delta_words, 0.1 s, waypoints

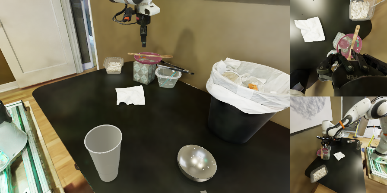R 5 238 910, 6 98 19, 0 -19 98, 44. Camera 497, 3 56 83, 100 -5 0

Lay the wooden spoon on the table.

R right 26 down 18 away 41 tipaway 2 cw 4 tipright 3 close 1
